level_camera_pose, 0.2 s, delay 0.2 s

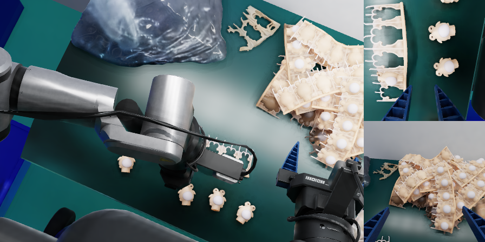R 253 885 80, 22 56 80, 96 1 -27, 101. L 9 996 70, 15 97 -17, -31 -11 -94, 30. Camera 1073, 0 99 16, 100 0 0
R563721270522556580596501473101 L502749268515597483469489406030

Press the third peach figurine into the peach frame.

L504750259494599485409489460029
